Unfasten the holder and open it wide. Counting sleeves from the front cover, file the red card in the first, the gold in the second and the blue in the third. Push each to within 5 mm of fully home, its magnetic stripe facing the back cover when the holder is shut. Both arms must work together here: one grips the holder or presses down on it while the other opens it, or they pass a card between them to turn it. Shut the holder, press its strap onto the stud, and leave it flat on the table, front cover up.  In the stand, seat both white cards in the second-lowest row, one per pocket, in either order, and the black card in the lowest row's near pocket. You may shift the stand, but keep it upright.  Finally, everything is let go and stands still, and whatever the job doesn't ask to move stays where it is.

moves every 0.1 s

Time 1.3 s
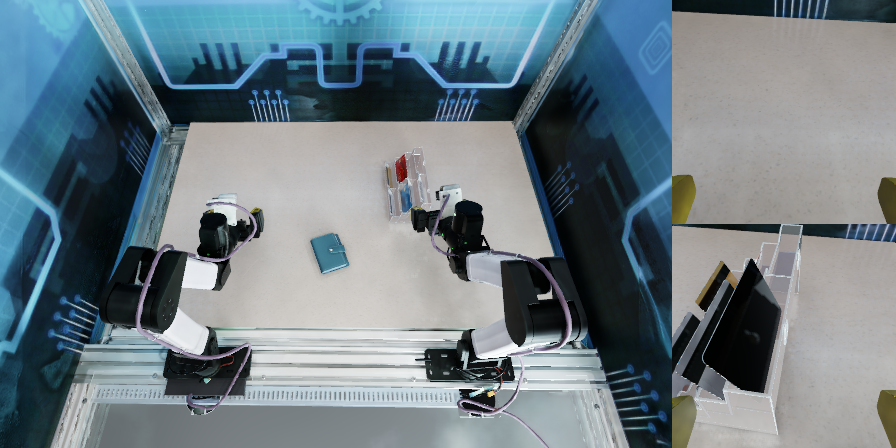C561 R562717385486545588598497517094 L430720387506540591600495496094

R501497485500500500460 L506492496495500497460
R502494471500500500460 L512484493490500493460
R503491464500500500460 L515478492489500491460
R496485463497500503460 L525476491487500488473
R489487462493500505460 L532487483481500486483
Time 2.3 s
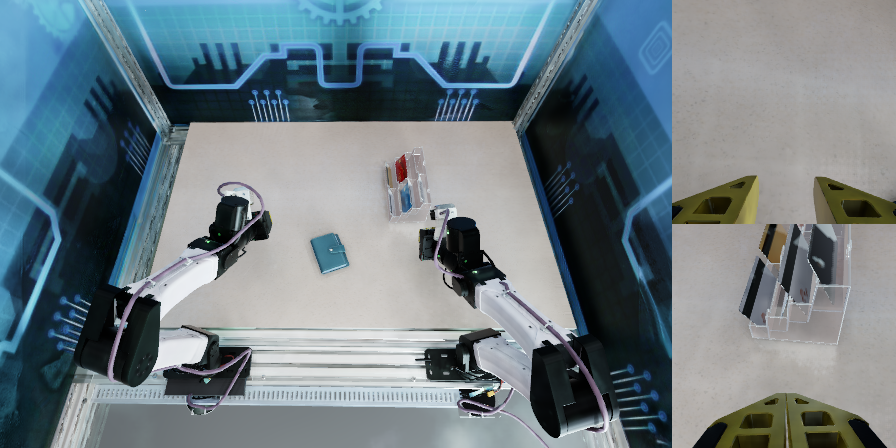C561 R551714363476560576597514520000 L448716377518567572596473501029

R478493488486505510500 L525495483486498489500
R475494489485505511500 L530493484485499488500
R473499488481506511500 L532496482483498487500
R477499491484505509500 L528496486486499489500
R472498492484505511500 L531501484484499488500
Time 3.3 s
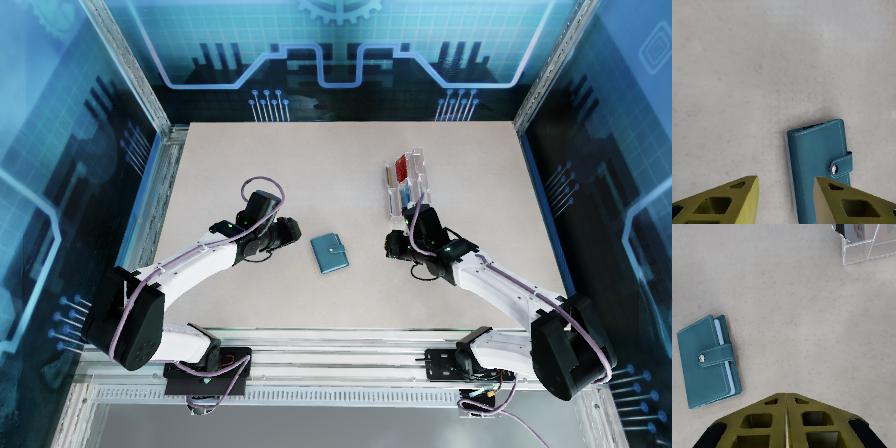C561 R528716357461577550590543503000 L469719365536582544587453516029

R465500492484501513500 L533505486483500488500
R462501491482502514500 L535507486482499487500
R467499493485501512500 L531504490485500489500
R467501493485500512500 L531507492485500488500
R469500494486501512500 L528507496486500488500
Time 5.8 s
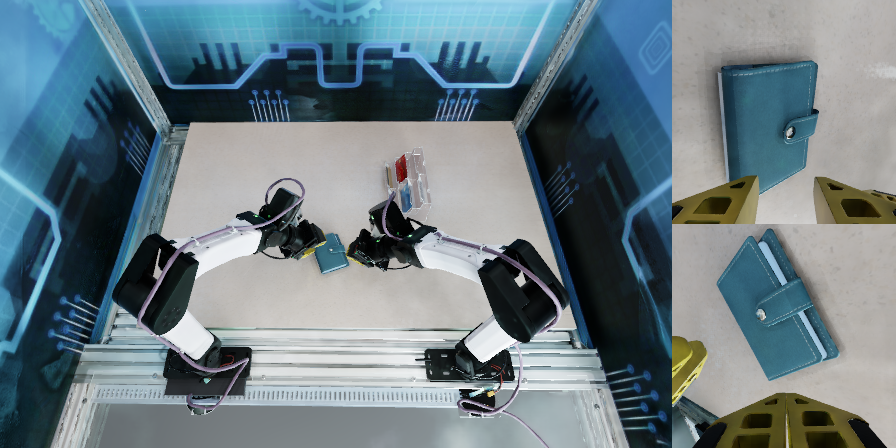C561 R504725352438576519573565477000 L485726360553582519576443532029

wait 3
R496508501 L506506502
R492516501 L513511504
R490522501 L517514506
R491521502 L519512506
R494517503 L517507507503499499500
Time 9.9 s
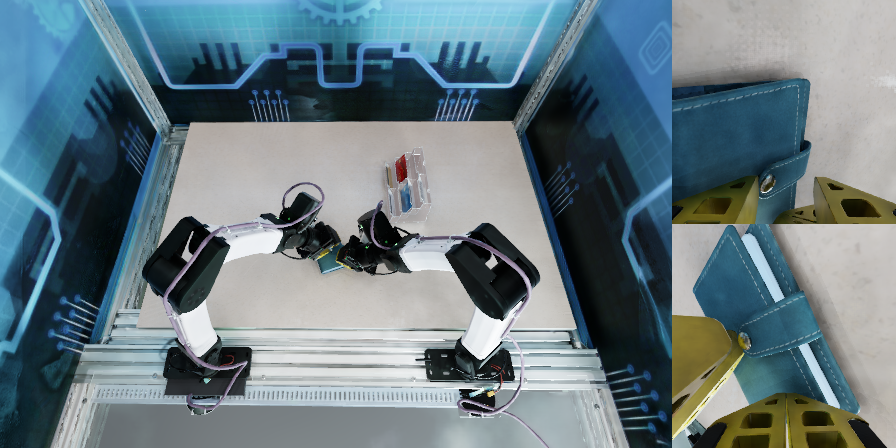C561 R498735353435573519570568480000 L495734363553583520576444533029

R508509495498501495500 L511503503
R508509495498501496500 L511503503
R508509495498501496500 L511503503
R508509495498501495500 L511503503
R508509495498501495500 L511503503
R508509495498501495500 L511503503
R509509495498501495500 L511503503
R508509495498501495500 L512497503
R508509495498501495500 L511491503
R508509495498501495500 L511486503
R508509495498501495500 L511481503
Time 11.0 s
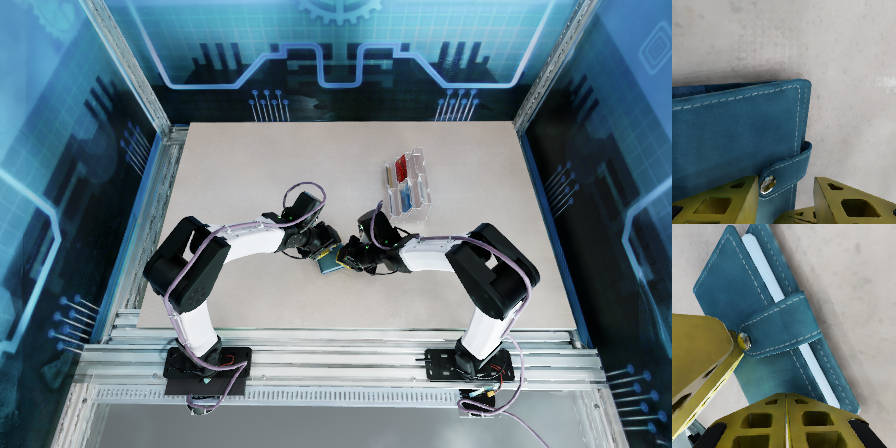C561 R498735353435573519570568480000 L495734363551584520577446534029

R508509495498501495500 L511482504
R508509495498501495500 L511482504502502497500
R508509495498501495500 L511483504502502497500
R508509495498501495500 L511483504502502497500
R509509495498501495500 L511483504502502496500
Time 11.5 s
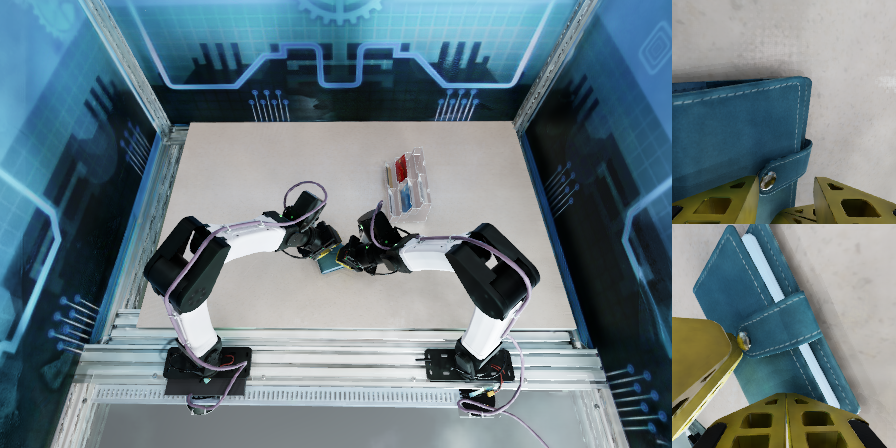C561 R498735353435573519570568480000 L495734363550585519578447534029

R508509495498501495500 L511483505502502496500
R508509495498501495500 L510484505503502496500
R508509495498501495500 L510486504503501496500
R508509494497501495500 L508489503503501496500
R508509494497501496500 L502495501
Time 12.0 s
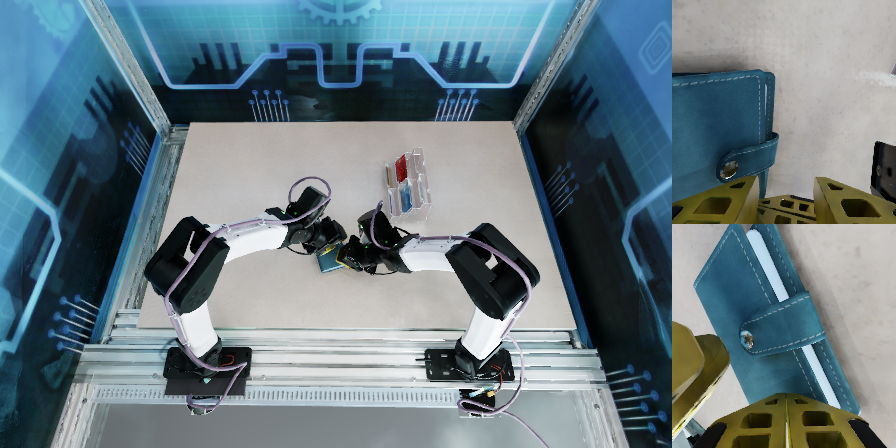C561 R498735354435573520570568480000 L499730364553582520576443531029

R508509494497501496500 L495500499
R508509494497500496500 L494501499
R508509494497500496500 L494501499
R508509494497500496500 L494503498
R507508495498500496500 L494505498
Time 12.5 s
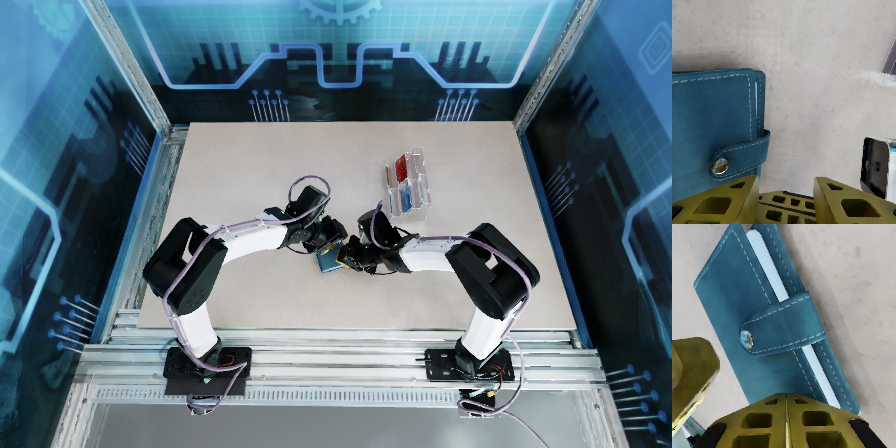C561 R498735354435573520570568480000 L499728364554581521576442531029

R507508495498500496500 L495506497
R507508495498500496500 L495506497
R507508495498500496500 L496504498
R507508495498500496500 L497503499
R507507495498500496500 L498501501
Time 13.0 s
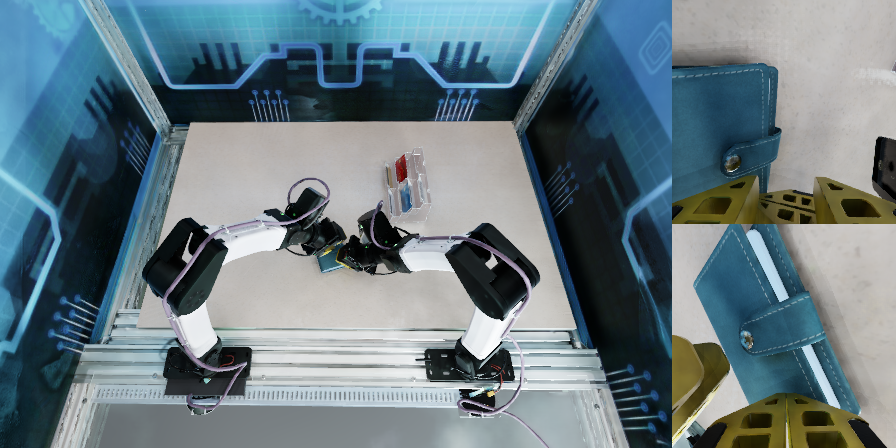C561 R498735354435573520570568480000 L498730363553582520576443531029

R507508495498500496500
R507508495498500496500
R507508495498500496500
R507508495498500496500
R507507495498500496500
R507508495498500496500 L492503499500500500487
R507508495498500496500 L486507496500500500487
R507508495498500496500 L481509494500500500493
R507507495498500496500 L482508493
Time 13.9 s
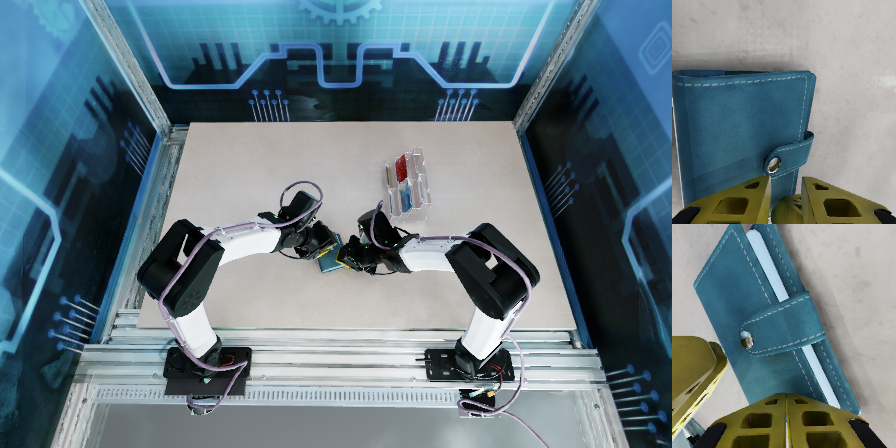C561 R498735354435573520570568480000 L492733362551584520576445535017

R507507495498500496500 L492503497502503499500
R507508495498500496500 L500499499503504498500
R507508495498500496500 L506500501503505498500
R507508495498500496500 L506503500502505498500
R507508495498500496500 L506507499502505498500
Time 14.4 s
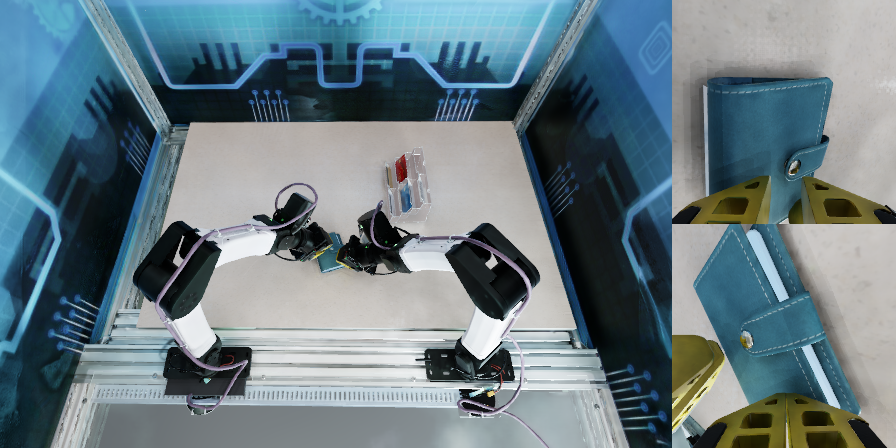C561 R498735354435573520570568480000 L490733362551583521576445535017

R507508495498500496500 L506511499501504498500
R507508495498500496500 L505511498501504499500
R507507495498500496500 L505510498500504499500
R507508495498500496500 L506510498499504500500
R507508495498500496500 L507511498499504500500
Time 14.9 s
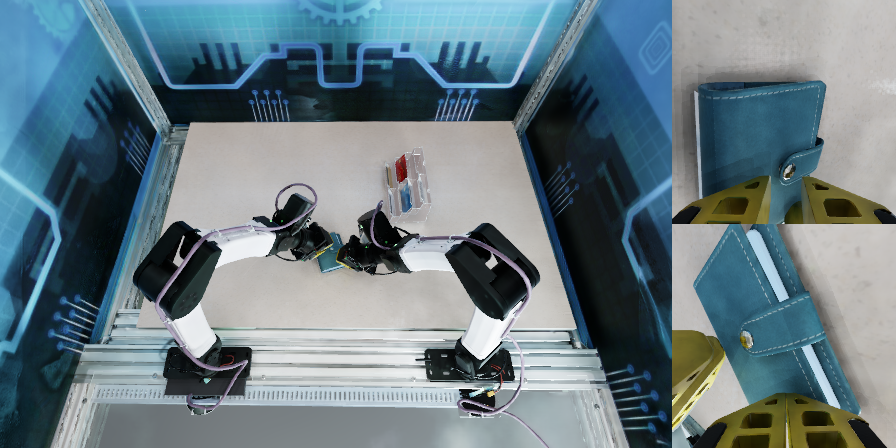C561 R498735354435573520570568480000 L491733363552582523575443534017

R507508495498500496500 L510511498499504500500
R507508495498500496500 L512510499499504500500
R507508495498500496500 L514509500499504500500
R507508495498501496500 L515507502499504500500
R507508495498500496500 L518504503500504499500
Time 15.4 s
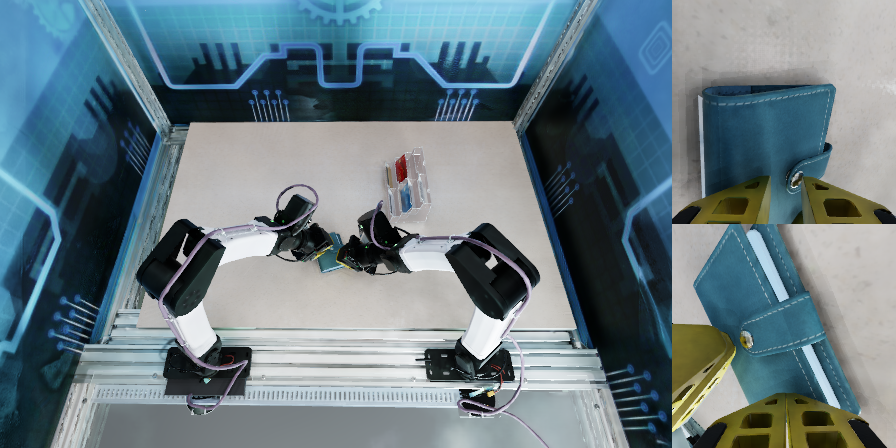C561 R498735354435573520570568480000 L491735363552583522575444534017

R507508495498500496500 L520503504500503499500
R507508495498500497500 L518504502500503500500
R507507495498500497500 L515504501500503500500
R507508495498500497500 L512504501
R507508495497500496500 L510505501
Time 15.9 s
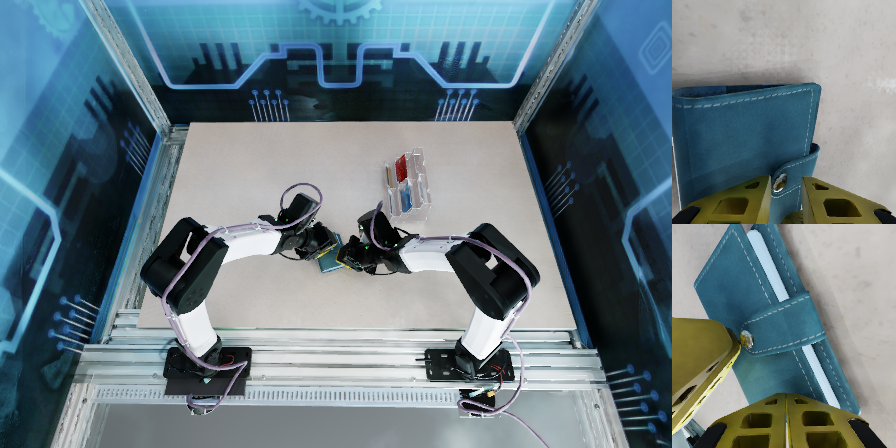C561 R498735354435573520570568480000 L493734364552582521576443533017

R507508495497500496500 L510505501
R507507495497500496500 L510505501
R507507495497500496500 L510504501
R507507495497500496500 L509503501
R507507495497500496500 L509503501
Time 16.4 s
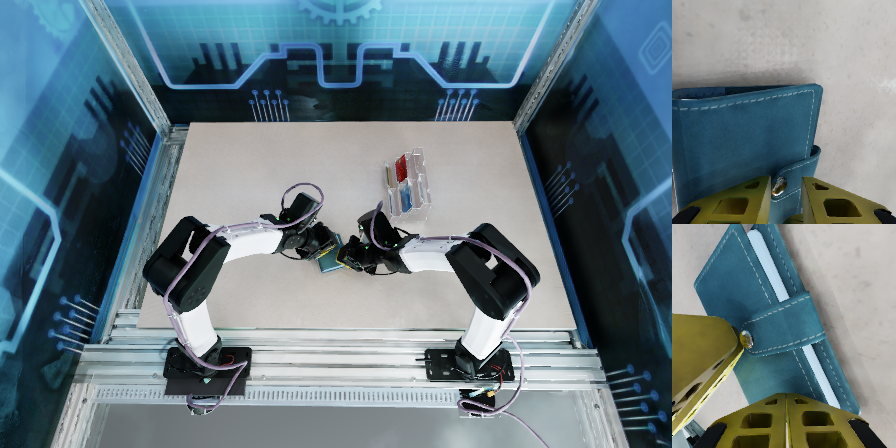C561 R498735354435573520570568480000 L494735364552583520576444533017

R507507495497500496500 L511498502
R507508495497500496500 L514495503
R507507495497500496500 L516492503
R507507495497500496500 L518489504501502498500
R507507495497500496500 L517486504501502497500
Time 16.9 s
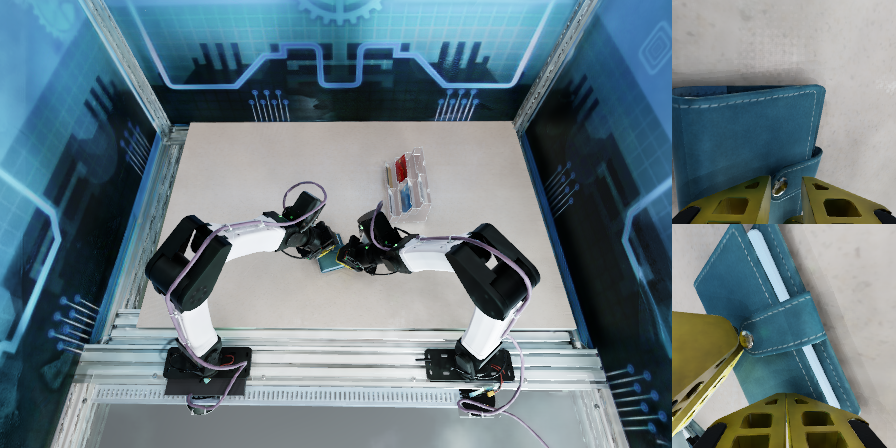C561 R498735354435573520570568480000 L494735364549585519578448535017

R507507495497500496500 L517483504502502495500
R507508495497500497500 L517483503502502495500
R507508495497500497500 L516485503503502494500
R507508495497500497500 L516485503503503494500
R507507495497500497500 L516485503503503494500
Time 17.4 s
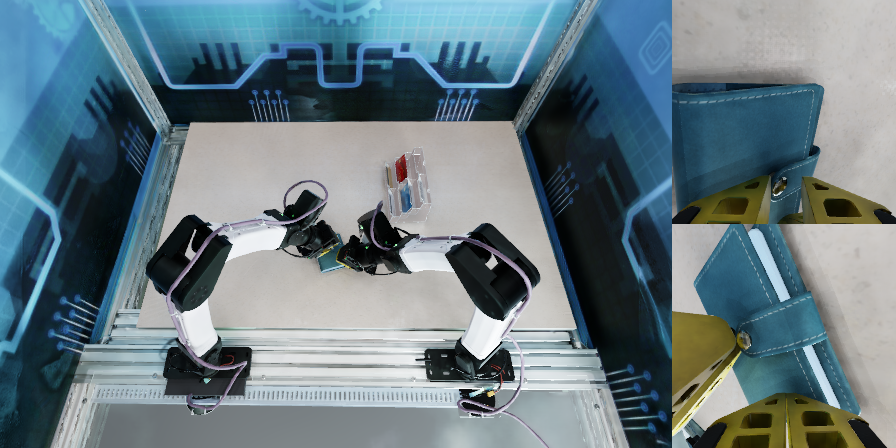C561 R498735354435573520570568480000 L494734364548586519578449535017

R507508495497500496500 L516485503503503494500
R507508495497500497500 L516485503503503494500
R507508495497500497500 L516486503503503494500
R507508494497500497500 L514487503503502495500
R506507494497500497500 L511489503502502495500
R507508494497500497500 L507492503502501496500
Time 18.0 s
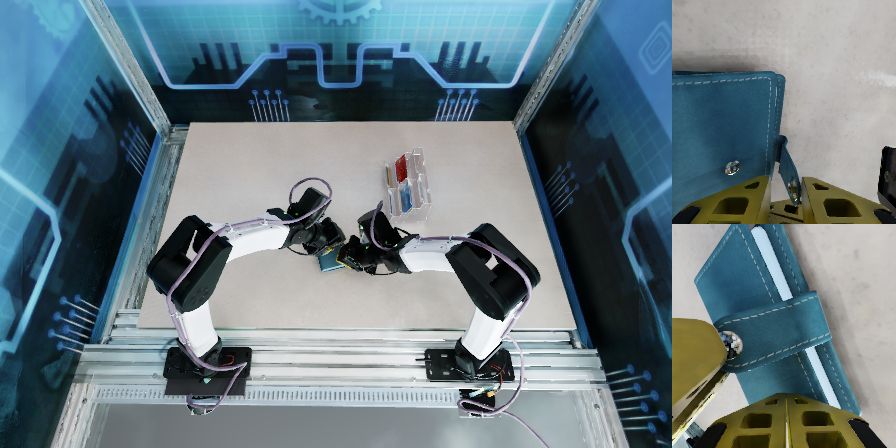C561 R498735354435573520571568480000 L500730365554582520576443531017

R506507494497500497500 L498499501
R506508494497500497500 L491506498498499503500
R507508494497500497500 L490507497498498503500
R507508494497500497500 L490507497498498503500
R506508494497500497500 L491507496498499503500
R506507494497500497500 L491507496498499503500
R506508494497500497500 L492507495498499503500
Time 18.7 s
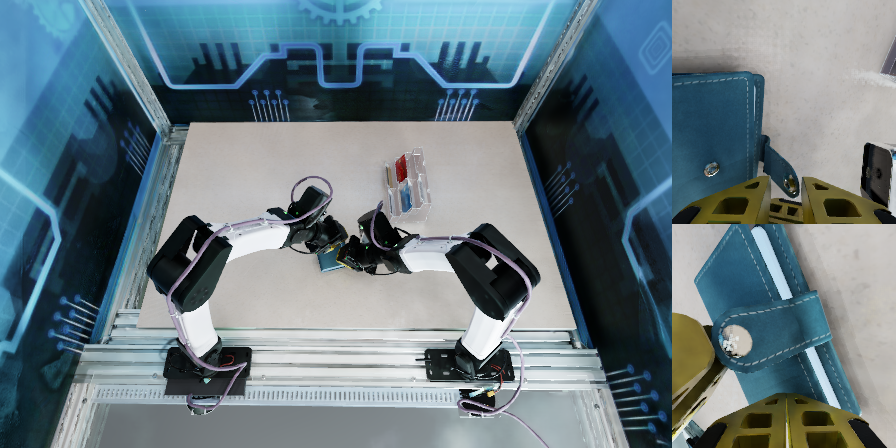C561 R498735354435573520571568480000 L501730365555581520575441530017

R507508494497500497500 L492506496498499503500
R507508494497500497500 L494504498
R507508494497500497500 L496501500
R506507494497500497500 L497500501
R506507494497500497500 L498500501
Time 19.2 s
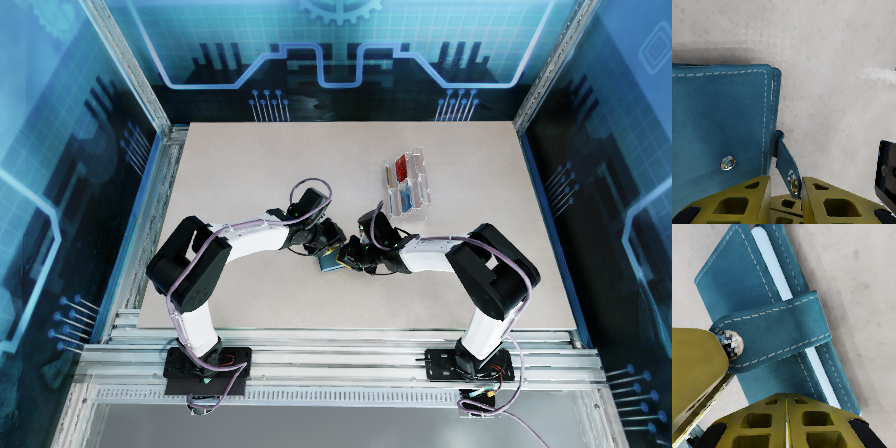C561 R498735354435573521570568480000 L499731364554582519576443531017

R507508494497500497500 L498500501
R506508494497500497500
R506508494497500497500
R506507494497500497534 L495494500500500500506
R507508494497500497534 L490487498500500500506
R509510494496501495524 L488486497
R515519492493502492500 L493494487498504500500
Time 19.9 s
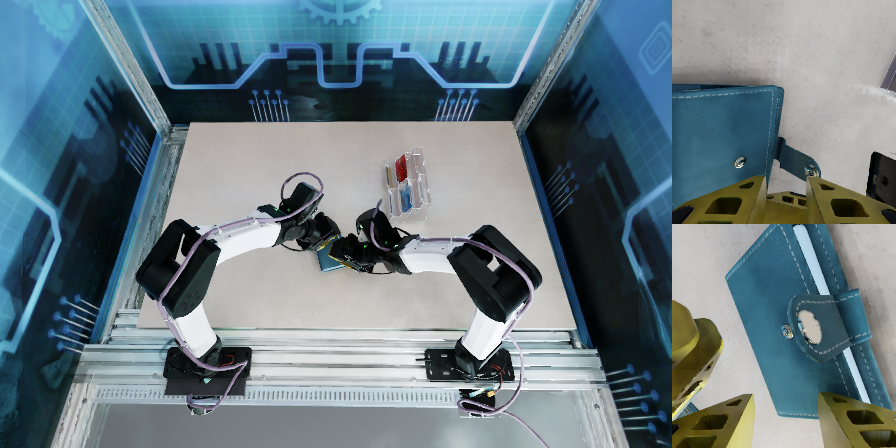C561 R495732354432570522568572484032 L495726366552582523575443534022

R515519492493502492500 L494499487502509501500
R515519492493502492500 L493500488506513501500
R512509495493502492500 L493498492511519501500
R509498498493502492500 L494495495516523501500
R509499498493502492500 L497494497519526500500
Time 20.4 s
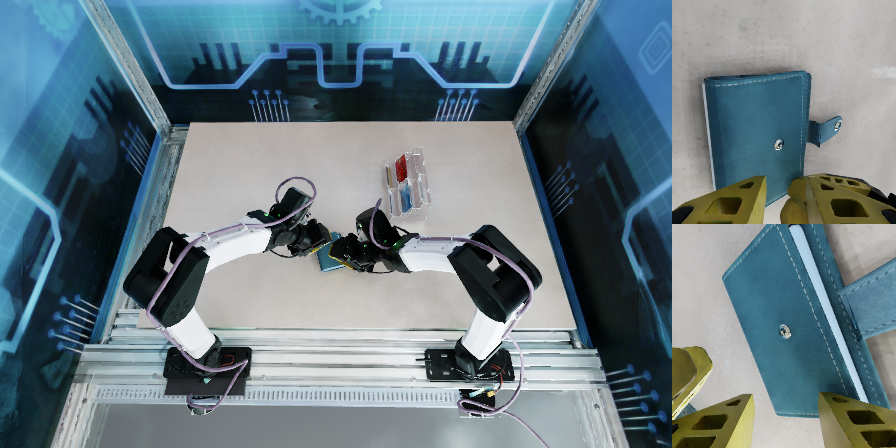C561 R496732354433572521569570482033 L488727362551583522581445520022

R509499498494502493500 L499494497521528500500
R507499498496501496500 L501492499522528499500
R506499499497501496500 L502491501523529498500
R508496500497493497500 L502491502523529498500
R510493501497485496500 L502491502523529498500
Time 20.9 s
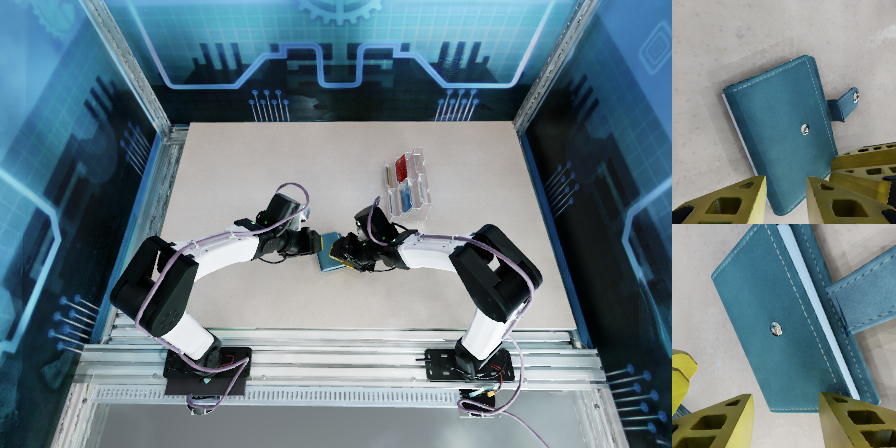C561 R497732354437575517573566482033 L483728360554581524584448487022

R510491501498478497500 L502492501523529498500
R509489503499474500500 L503492500524530498500
R504488504500471503500 L503493500524530497500
R500483505501469506500 L504493501524530497500
R496485506501469508500 L504494501525530497500
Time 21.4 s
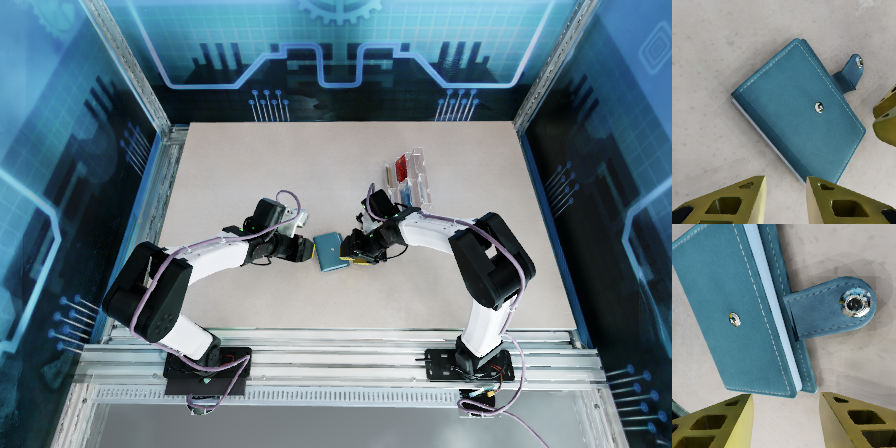C561 R504733354443582496582557500034 L479729359558578524577456454022

R494488505501468509500 L504494501525530497500
R493490503501476509500 L505495500525530497500
R492489502501485509500 L506495501525530497500
R491486503502492510500 L507497501525531497500
R489484508502496510500 L507499501525531498500
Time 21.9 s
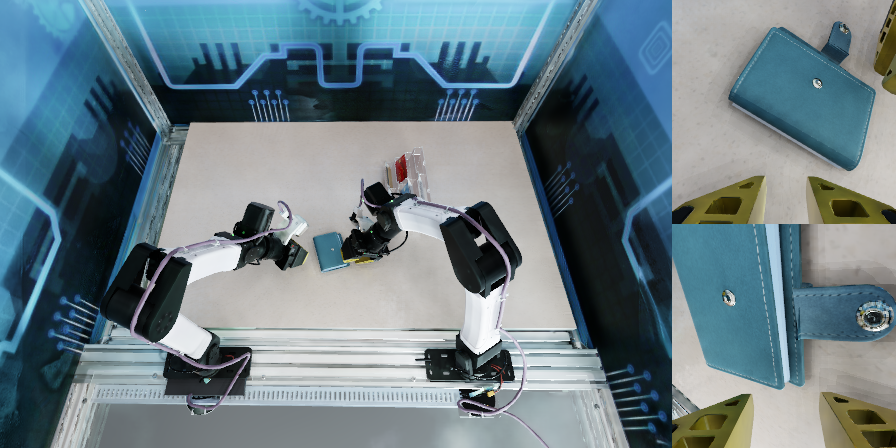C561 R505734353445582482580557517034 L476730358564573524561471426022

R488484511503497510500 L509498501519524497500
R487484512503498510500 L510502500517523497500
R488486512502499509500 L510505499516522497500
R491491508501500507500 L508508498514521498500
R494496505501500505500 L508509498514521498500
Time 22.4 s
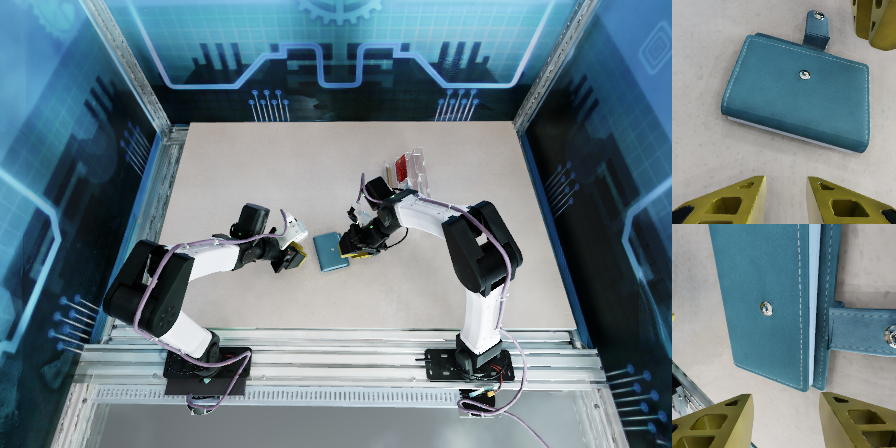C561 R503730355440578482576562519034 L476732358567570523544487411022

R497499502 L510508499515522498500
R498500502 L510508499515521497500
R499501502 L510505498511517497500
R500501502 L509502498507512496500
R501502501 L509500498505509495500
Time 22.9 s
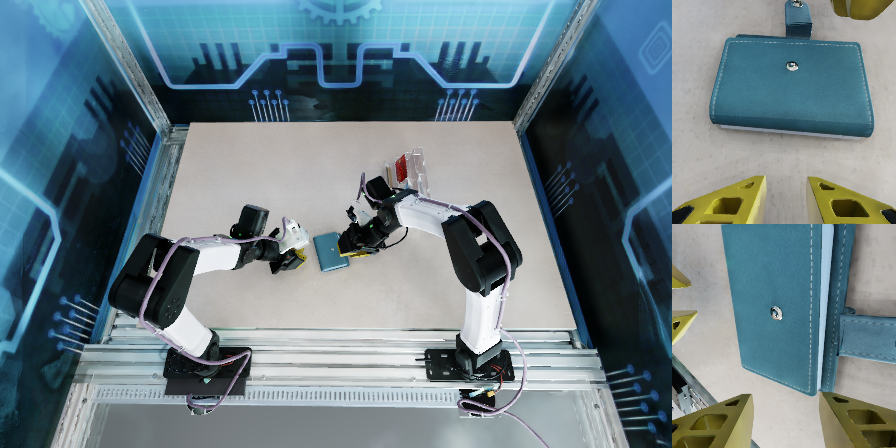C561 R502730355438577483574564520034 L476734358569569521531498405022

R501502500 L509500499503507495500
R501502499 L509501498502506495500
R501502498 L509501498502506496500
R502502498 L507501498501505496500
R502502498 L505500498501504497500
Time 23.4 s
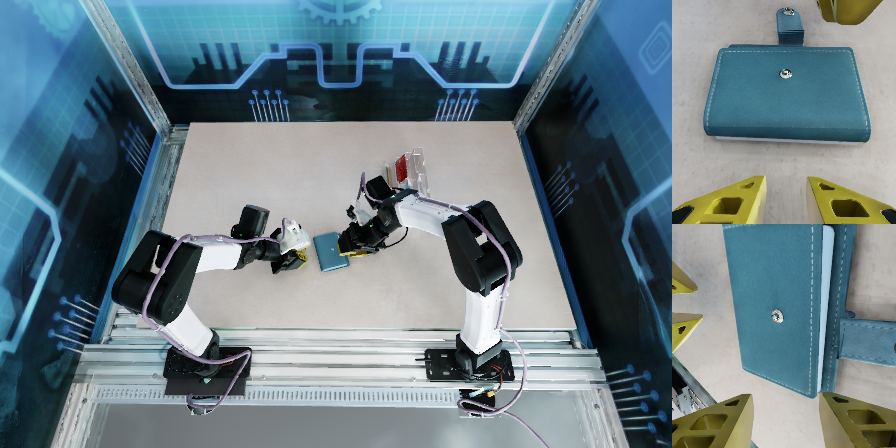C561 R502730356438577483574564520034 L478734358572566519526499404022

R502502498 L504499498
R502502498 L502500499
R502502498
R501502498
R501502499
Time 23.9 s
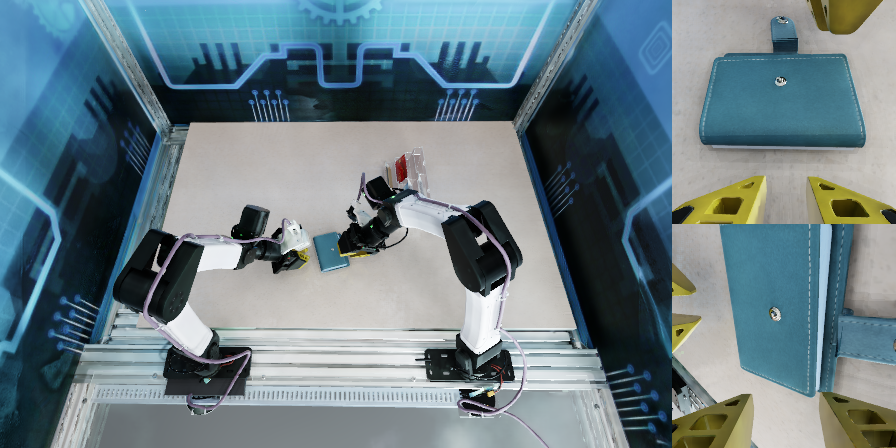C561 R502730355438577483574564520034 L478733358574565518525499403022

hold
hold
hold
R500505499 L502504501499499501540
R500510499 L504508503499499501540
R500514498 L505510506499499501539
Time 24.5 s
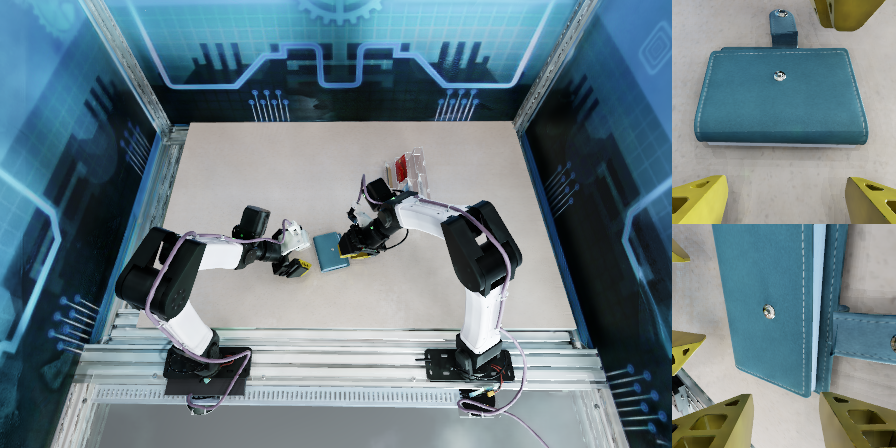C561 R503732355438577483574564519034 L478736358573566517525498403065

R500516499 L507509508501499501519
R499511500 L509504509502499500510
R498505502 L511499510503498500500
R497501503 L511496511503498500500
R498500502 L511496512502497500500
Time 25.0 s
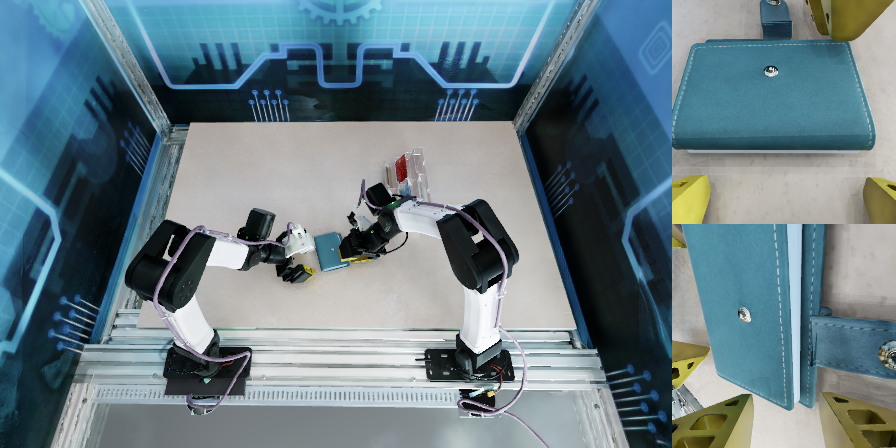C561 R503735354439577482574564519034 L481739357574566516523498403079

R495500501 L508496512502497500500
R493500499 L506496512501496501500
R491500499 L504496511501496501500
R489500498 L504496511501496501500
R487500497 L504496511501497501500
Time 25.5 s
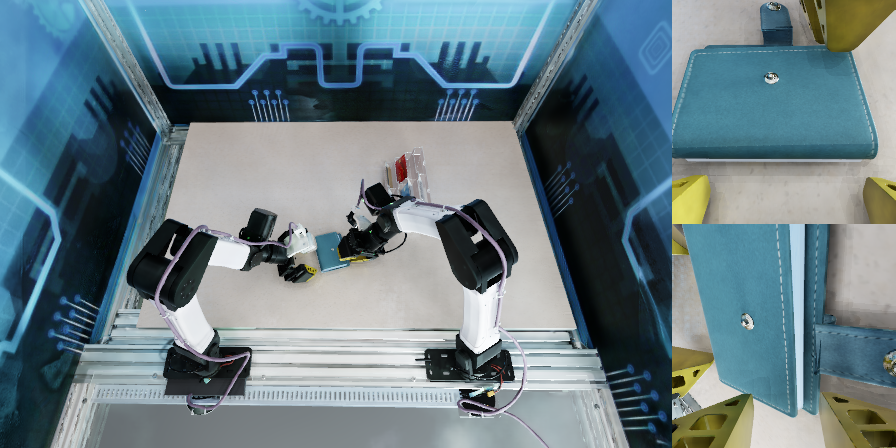C561 R502735354438577483575564518034 L482739358574565516523498403079

R486499497 L504496511501497501500
R489499499 L503496509501497501500
R492498500 L501497506
R494497501 L500498502
R494497501 L500498501
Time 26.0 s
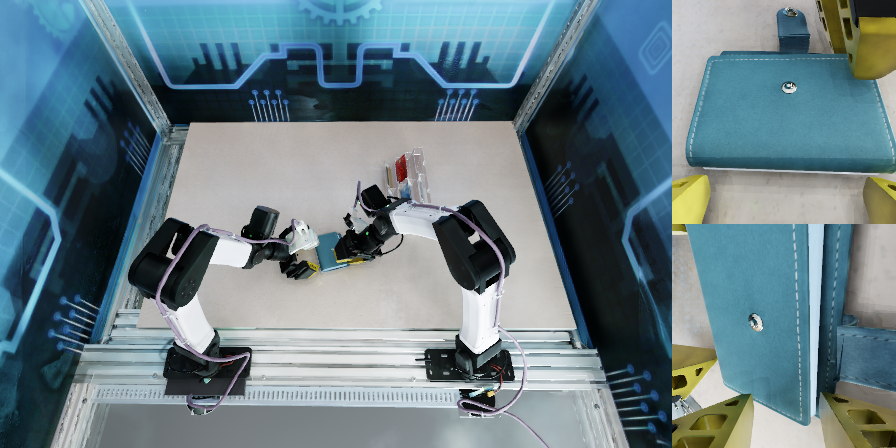C561 R500736353439577483575564518034 L482738360573566519526499403079

R495497501 L501498501
R494497501 L501498500
R495497501 L501498500
R496497502
R496497503
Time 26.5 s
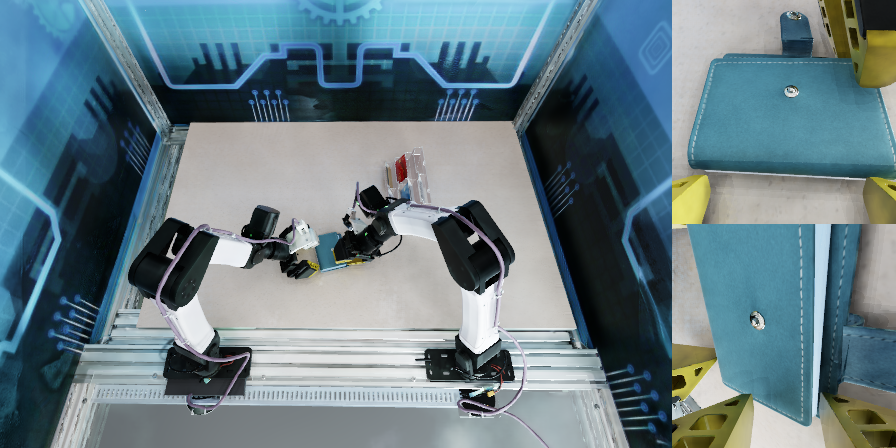C561 R499736353439578483575563518034 L483738361573566519526499404079

R497497503
R497497503
R497497503
R497497502
R498498501
R498498500
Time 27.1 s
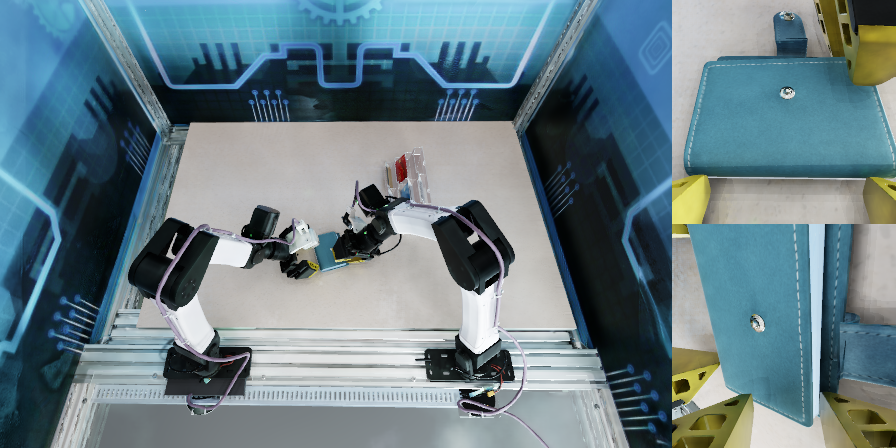C561 R499736354439578484575563519034 L482738361573566519526498404079

R498499499
R498499499
R499499500
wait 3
R499499499
R499499499
hold
hold
R499496499
R499493499
R499490500
R499487500
R499488499
R499490499
R499491499
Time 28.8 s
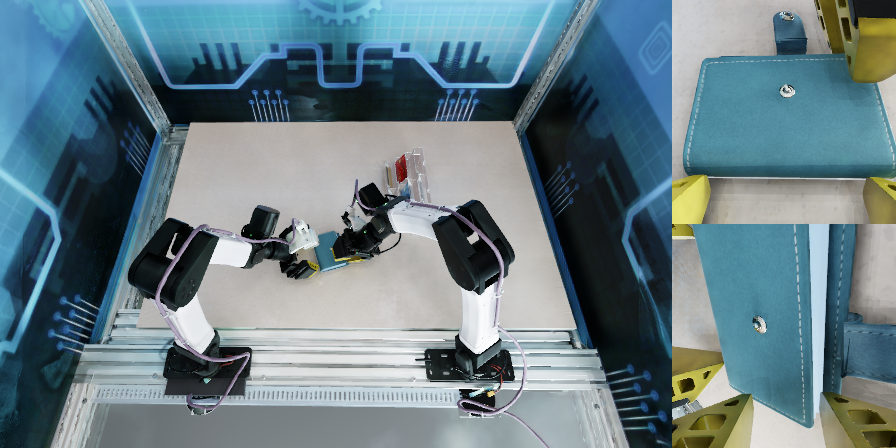C561 R499735354439578483576563518034 L482738360572566519526498404079

R499491499
R499491499
R499491499
R499491499
R499492499
R499492499
R500493499
